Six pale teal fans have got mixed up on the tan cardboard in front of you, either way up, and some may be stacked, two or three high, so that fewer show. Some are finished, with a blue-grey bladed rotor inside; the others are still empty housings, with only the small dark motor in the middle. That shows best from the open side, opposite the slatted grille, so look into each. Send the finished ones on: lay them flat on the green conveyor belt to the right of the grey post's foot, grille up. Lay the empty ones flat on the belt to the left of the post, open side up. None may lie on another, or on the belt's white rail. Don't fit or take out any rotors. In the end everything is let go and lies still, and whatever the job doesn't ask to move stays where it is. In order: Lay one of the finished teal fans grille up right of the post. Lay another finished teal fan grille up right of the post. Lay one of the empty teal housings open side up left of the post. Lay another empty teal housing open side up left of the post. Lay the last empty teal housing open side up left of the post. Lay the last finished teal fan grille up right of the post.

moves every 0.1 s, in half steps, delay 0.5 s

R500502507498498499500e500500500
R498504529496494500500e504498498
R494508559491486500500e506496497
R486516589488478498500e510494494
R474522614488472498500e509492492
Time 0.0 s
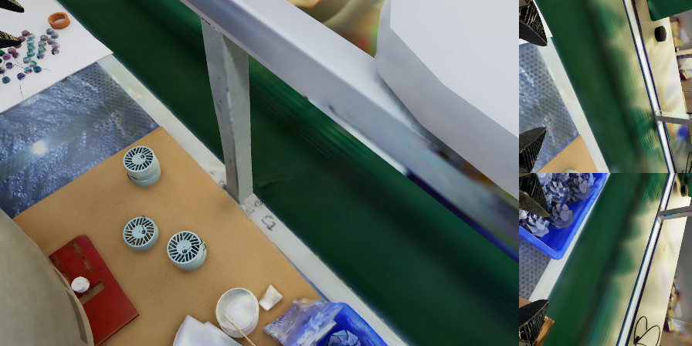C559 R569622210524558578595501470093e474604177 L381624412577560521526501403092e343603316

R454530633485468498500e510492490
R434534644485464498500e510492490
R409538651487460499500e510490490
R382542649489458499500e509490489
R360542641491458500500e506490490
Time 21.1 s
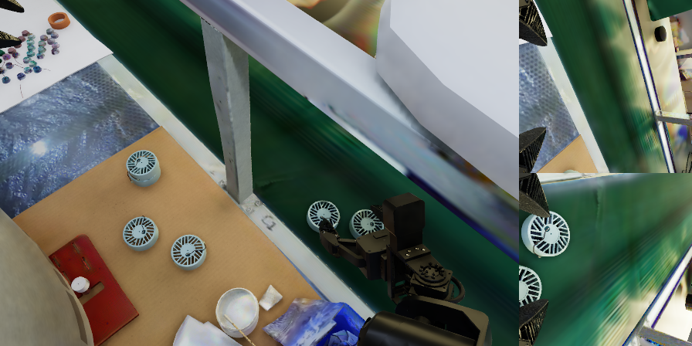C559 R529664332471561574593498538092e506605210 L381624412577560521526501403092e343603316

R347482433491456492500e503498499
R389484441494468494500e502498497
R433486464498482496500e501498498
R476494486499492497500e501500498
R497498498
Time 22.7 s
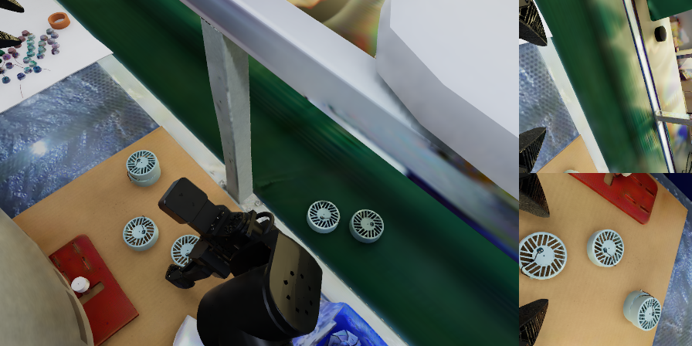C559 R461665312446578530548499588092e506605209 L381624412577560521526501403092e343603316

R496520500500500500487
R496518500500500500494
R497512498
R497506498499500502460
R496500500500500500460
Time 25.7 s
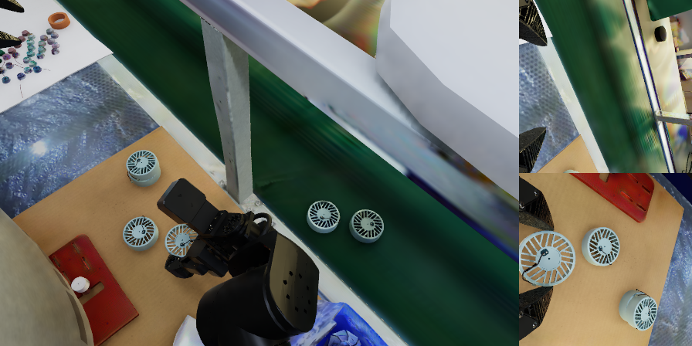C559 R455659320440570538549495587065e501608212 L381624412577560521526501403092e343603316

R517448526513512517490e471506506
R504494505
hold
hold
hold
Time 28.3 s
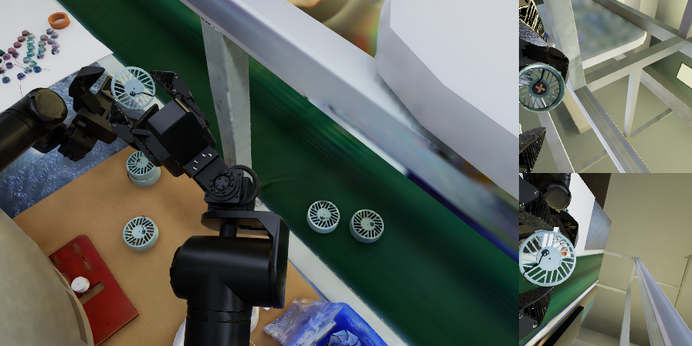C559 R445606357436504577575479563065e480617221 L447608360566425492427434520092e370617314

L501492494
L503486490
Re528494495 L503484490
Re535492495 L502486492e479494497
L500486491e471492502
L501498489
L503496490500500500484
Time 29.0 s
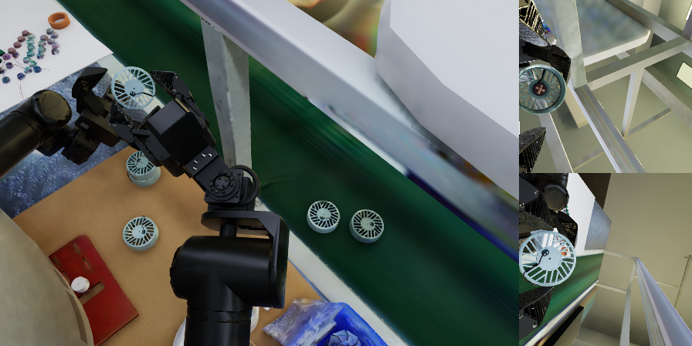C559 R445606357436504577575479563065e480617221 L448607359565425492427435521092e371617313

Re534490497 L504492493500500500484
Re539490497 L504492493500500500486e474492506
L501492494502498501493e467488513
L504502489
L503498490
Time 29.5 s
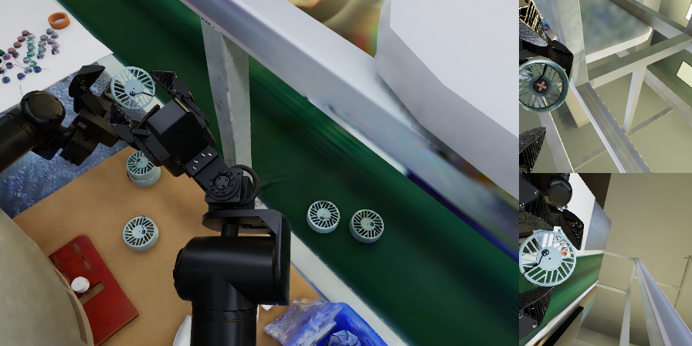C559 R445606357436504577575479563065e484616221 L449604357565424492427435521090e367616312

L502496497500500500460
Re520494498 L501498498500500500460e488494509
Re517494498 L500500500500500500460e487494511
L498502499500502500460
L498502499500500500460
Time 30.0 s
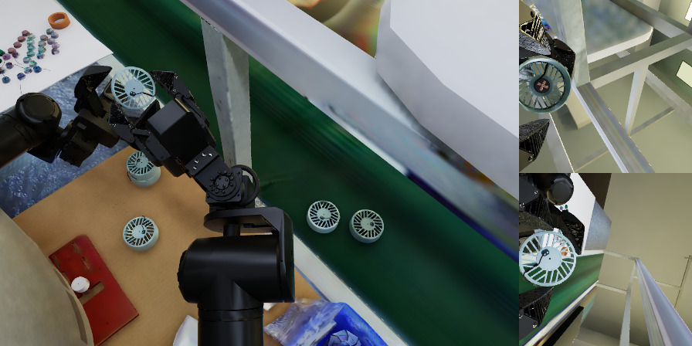C559 R445606357436504577575479563065e487615221 L449603355565425492427435520076e364615312

L500500500500500500460
R500500500500500500514
R500500500500500500512
R500500500500500500510
hold
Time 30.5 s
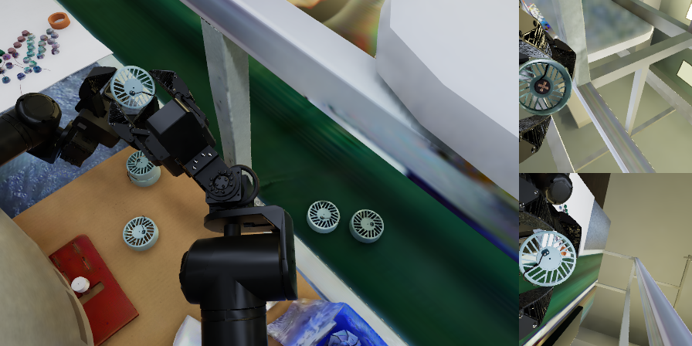C559 R445605357436503577575479563065e489615221 L449603355565424492427435520064e362614313

hold
hold
hold
R502496497500500500516 L499502502
R503494495500500500516 L498504503
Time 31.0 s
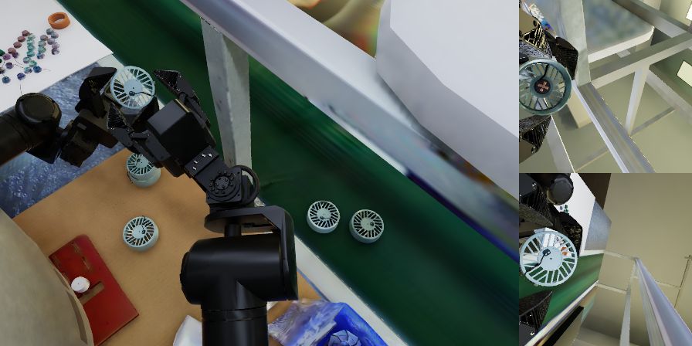C559 R445606357436504577575479563076e489614220 L449603355565424492427435521064e362614313

R505492496500500500513 L496506507
R506494494500500500506 L496508507e484492521
R504494493e517494491 L497508505e483490522
R504494493e518494492 L497510501
R501492494 L495508504
R500494496 L495504504
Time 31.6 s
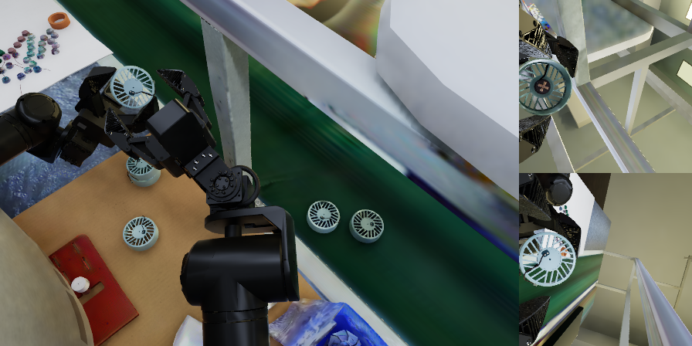C559 R445605356436504577575479563091e490614220 L449603356565424492427435520064e362614314

R501496498
hold
hold
hold
L504504498503502502490e500500504
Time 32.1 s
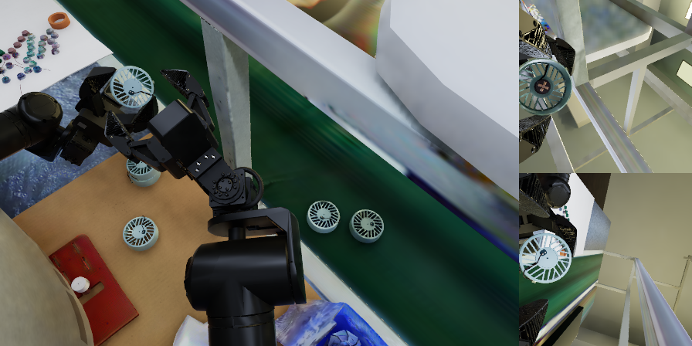C559 R446604355436504577575479563092e492613219 L448604357565424492427435520064e360613317

L518514489509504508490e503498511
L536526481519506515490e502498520
L551544471530508524490e504496530
L558558466541512528490e506492538
L558572466551514531490e508490546
L556584474560514536490e508488551
L547598486566514538490e506484554
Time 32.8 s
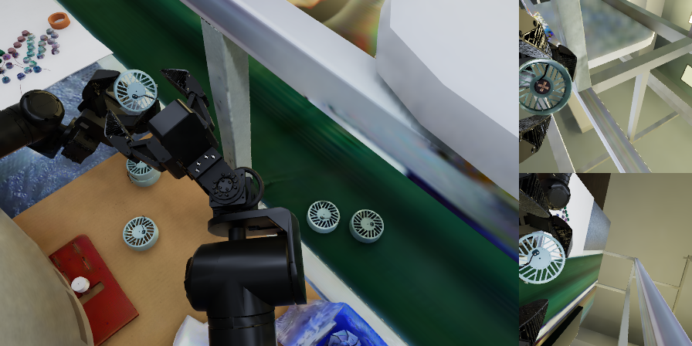C559 R446603354436504577575479563092e493613219 L452608355569429485431429517064e360612320

L537606503572514534490e507480557
L526610524578514533490e508476558
L514606547582514530490e507474557
L504596569583514529490e507470557
L498584589582514526490e505468556
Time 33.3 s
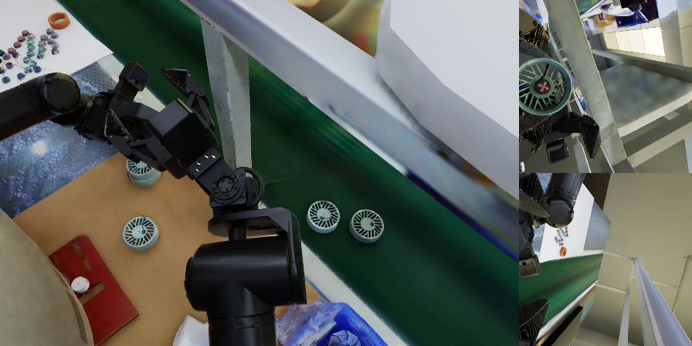C559 R446603354436504577575479563092e493613219 L466630348582470452458411483064e362610331

L492566603582516522490e505466551
L489548609577516519490e504466546
L489530609570516515490e502468540
L490514602562516512490e502470536
L493504593554514510490e501472531
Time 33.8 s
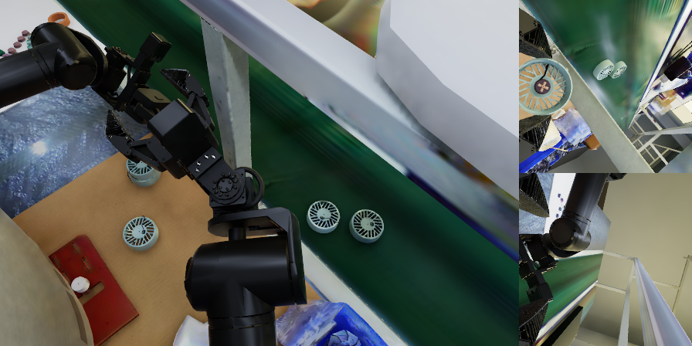C559 R446603354436504577575479563092e493613219 L468658362575536444476436427064e363603345

L496496576543512509490e501478523
L497494554531510506490e500484516
L501494531518506501490e500490509
L500496512507502500490e498496503
hold
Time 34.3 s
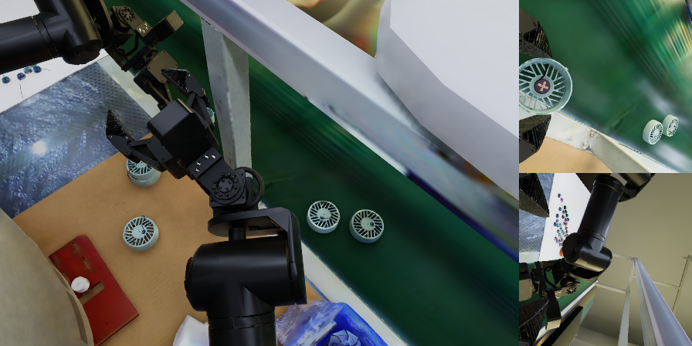C559 R446603354436504577575479563092e493613219 L465666390561573470470486406064e364596354

hold
hold
hold
L501512503
L501524503
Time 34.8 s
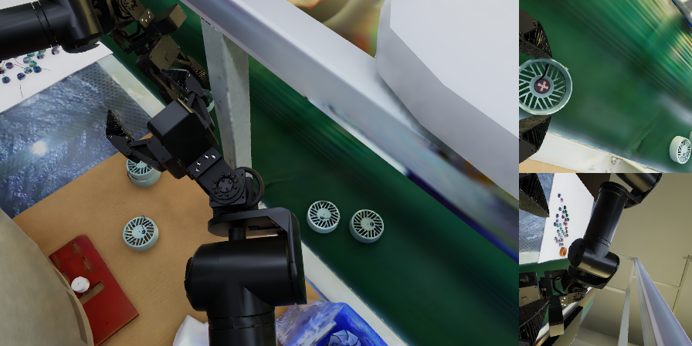C559 R446603354436504577575479563092e493613219 L464665397558578478465499406064e364593357

L501532498
L500532496
L502528497
L501526498
L503520499
L501510498500500500514
L501502498500500500513
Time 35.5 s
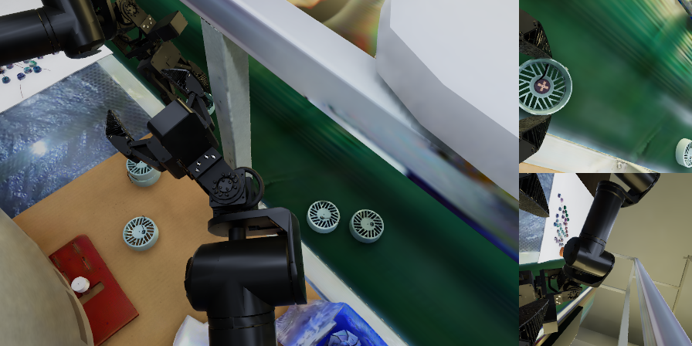C559 R446603354436504577575479563092e493613219 L464670398558578479465500406064e365594356

L501500498500500500511
L501500498500500500506
hold
hold
hold
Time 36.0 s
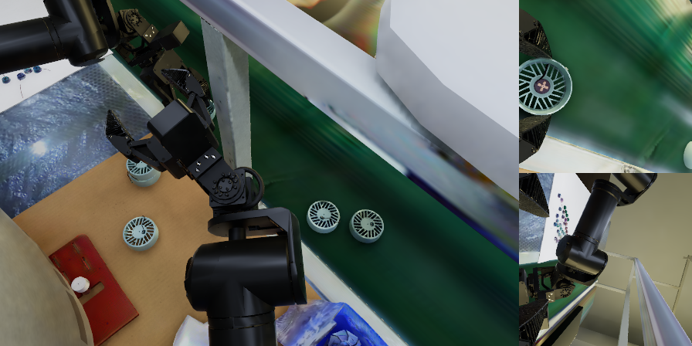C559 R446603354436504577575479563092e493613219 L464674398558578479466500406070e367596356

hold
L500490500500500500516
L500478500500500500516
L502468501498500499513
L502466501498500499506
L502466501
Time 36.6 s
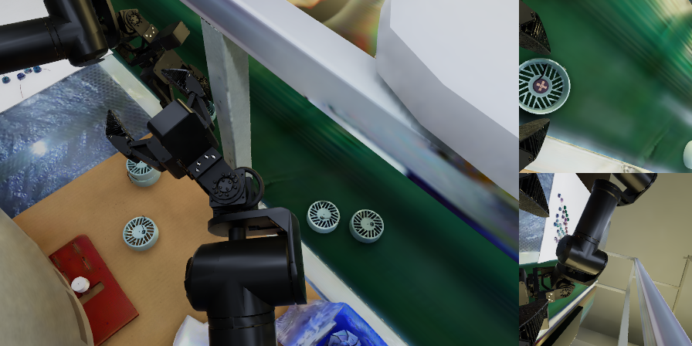C559 R446603354436504577575479563092e493613219 L464674398558578479466500406076e366595356

L500468500
L500472500
L500484500
L501494498
hold
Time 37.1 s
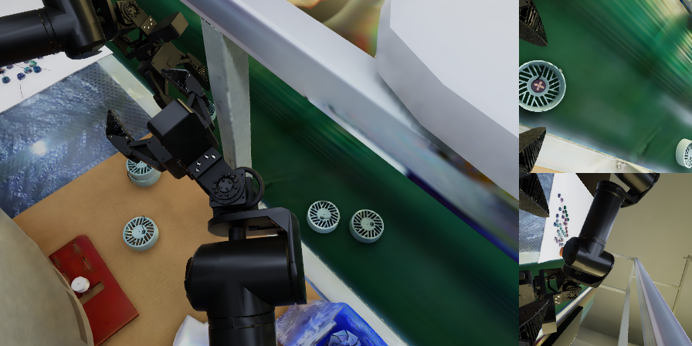C559 R446603354436504577575479563092e493613219 L464668398558578478466499406092e365594357

hold
hold
hold
R489514496498496496500e502500501
R462550485492484486500e507498511
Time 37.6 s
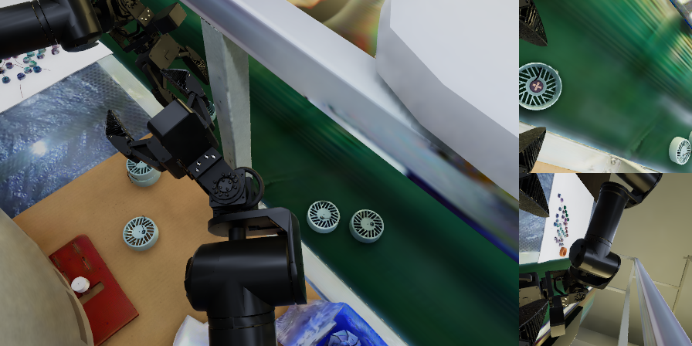C559 R446603354436504577575479563092e493613220 L464665397558578478466500406092e363593357

R431600468481466473500e517492526
R421642445469454462500e527488538
R432666425463448456500e533484544
R459672407460448454500e534480545
R494668398457452450500e533478544
R520642401461460455500e529480537
R531604421469470466500e523482529
R529564450481482477500e514488520
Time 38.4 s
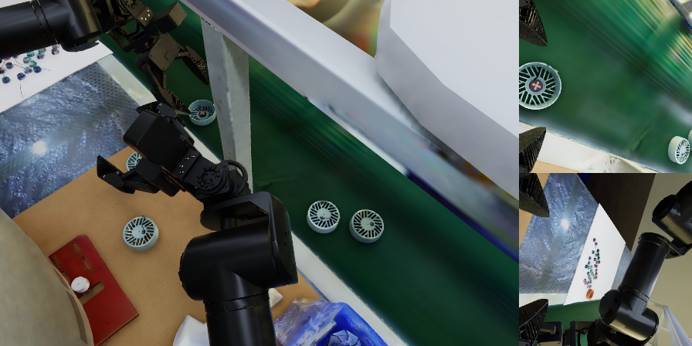C559 R431631343421536550545479587092e497611225 L464664397558578478466499406092e363593357

R513524485493494489500e507494508
R502506497
hold
hold
hold
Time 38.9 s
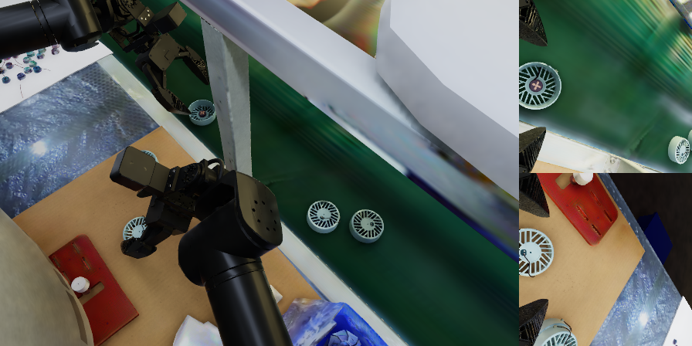C559 R435663321430571508511499599092e503607233 L464664397558578478466499406092e363593357

R499512502
R499522502
R499528502
R498524499
R498522499499500502484
R498522499499500502484
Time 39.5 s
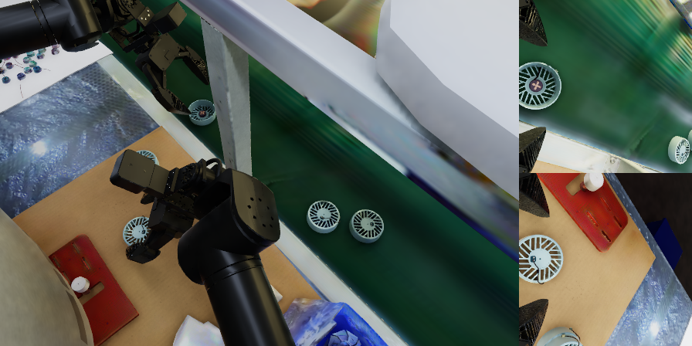C559 R435664320431572507510500599092e503607234 L464664397558578478466499406092e363593357

R498522499500500500487
R497518498500500500494
R497512498
R498506499500500500460
R498502499500498500460e507496504
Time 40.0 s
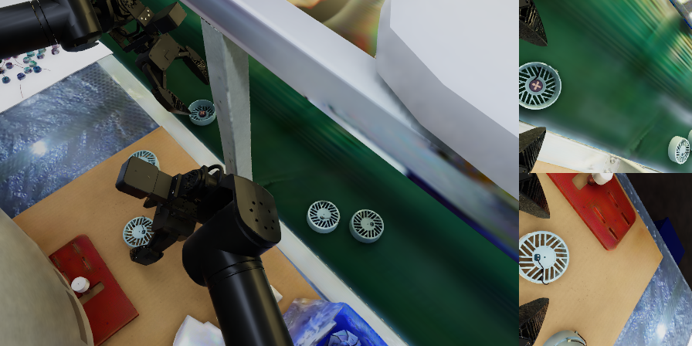C559 R435670321431572507510500599082e502607234 L464664397558578478466499406092e363593357

R498502499500498500460
R503502499500500500460
R501502498500500500460
R501500498500500500460
R500488500
